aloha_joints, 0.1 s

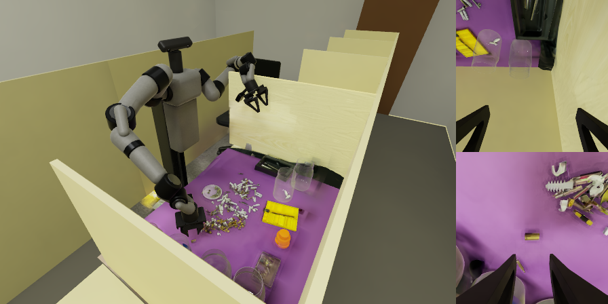R joints -45 67 -56 -76 -42 -44 -47, 393 -410 59, 1 0 -100, 65 76 0, 33. L joints 46 105 106 -139 8 -43 -80, 360 172 343, 57 3 -82, -2 100 3, 89. Camera 785 -761 769, -46 69 -56, 83 56 0
[0.801, 1.839, 1.858, -2.419, 0.141, -0.749, -1.396, 0.99, -0.781, 1.167, -0.973, -1.331, -0.736, -0.764, -0.815, 0.37]

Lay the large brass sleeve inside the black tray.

[0.801, 1.839, 1.858, -2.419, 0.141, -0.749, -1.396, 0.99, -0.746, 1.134, -0.957, -1.295, -0.778, -0.756, -0.785, 0.37]
